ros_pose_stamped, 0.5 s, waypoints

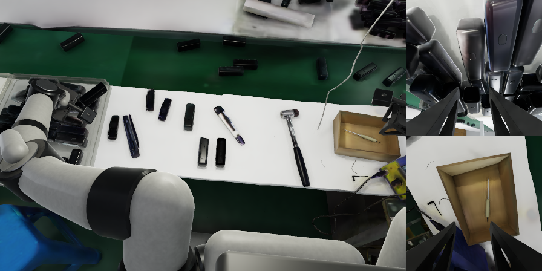R 449 -392 155, 8 19 -98, 95 -33 1, 44. L 429 609 97, 10 41 -91, -97 23 -1, 39. Camera 5 99 878, 44 5 -90, 10 -99 0
right_pose: {position: {x: 0.4491, y: -0.3920, z: 0.1551}, orientation: {x: -0.809, y: -0.578, z: -0.087, w: 0.055}}
right_gripper: {position: 0.0445}
left_pose: {position: {x: 0.4292, y: 0.6091, z: 0.0968}, orientation: {x: -0.606, y: 0.765, z: 0.132, w: 0.172}}
left_gripper: {position: 0.0386}

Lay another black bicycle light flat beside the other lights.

right_pose: {position: {x: 0.4492, y: -0.3923, z: 0.1552}, orientation: {x: -0.809, y: -0.578, z: -0.087, w: 0.054}}
right_gripper: {position: 0.0453}
left_pose: {position: {x: 0.4293, y: 0.6096, z: 0.0696}, orientation: {x: -0.610, y: 0.765, z: 0.130, w: 0.164}}
left_gripper: {position: 0.0396}
